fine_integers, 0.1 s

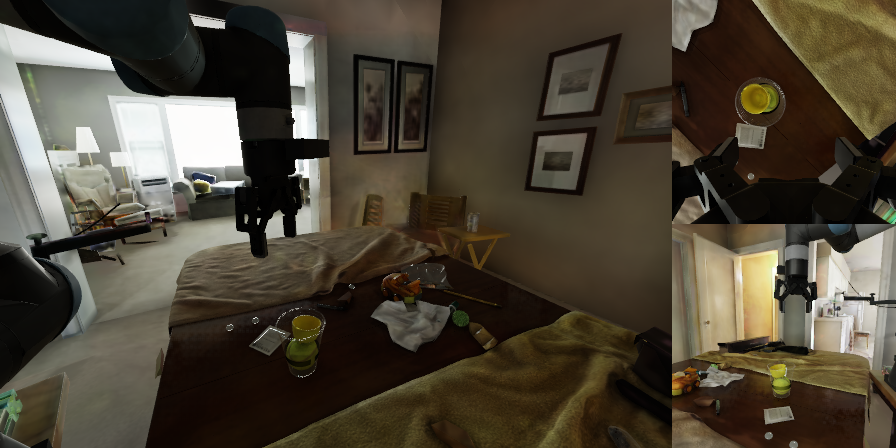R 374 -12 293, 1 0 -100, -86 -51 -1, 85. Camera 191 -365 435, 63 72 -28, 75 -66 0
37417,-1222,29324,-27231,15556,-210,8492

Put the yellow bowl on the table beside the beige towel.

40070,-299,20670,-24046,19817,-566,8492
